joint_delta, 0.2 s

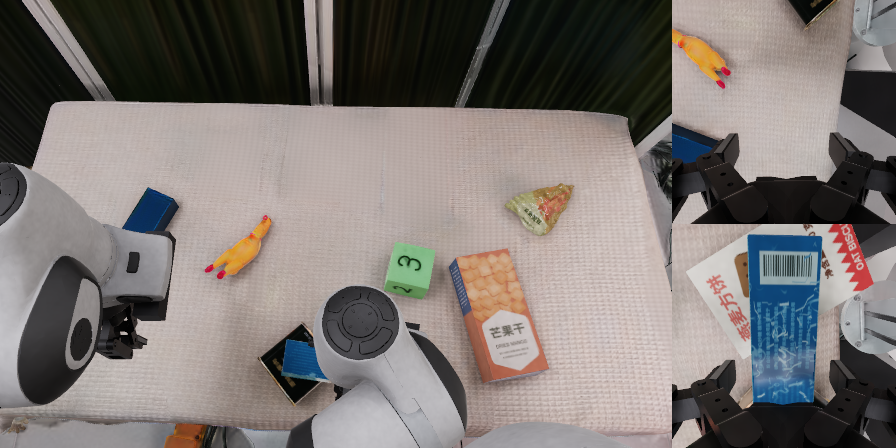R joints 28 -9 13 -168 7 159 88, 260 -39 79, 0 1 -100, -99 15 0, 83. L joints 6 -35 -9 -165 -7 130 48, 322 234 204, 0 0 -100, -100 0 0, 79. Camera 169 -20 847, 39 0 -92, 0 -100 0

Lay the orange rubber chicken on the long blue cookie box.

R491507503502482505511502 L500500500500500500500499
